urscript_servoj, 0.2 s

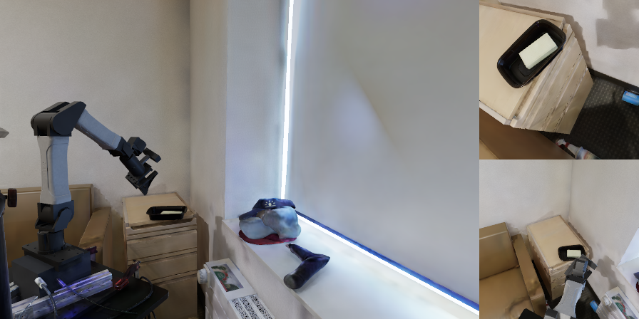R joints 7 92 58 -12 -4 24, 402 78 235, 69 15 -71, -13 -94 -32, 61. Camera -395 -813 522, 89 45 -13, 45 -89 2
servoj([0.1220, 1.6017, 1.0202, -0.2040, -0.0625, 0.4105])
rq_move(46)

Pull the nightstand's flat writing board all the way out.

servoj([0.1458, 1.7244, 0.9646, -0.0765, -0.1155, 0.5188])
rq_move(51)
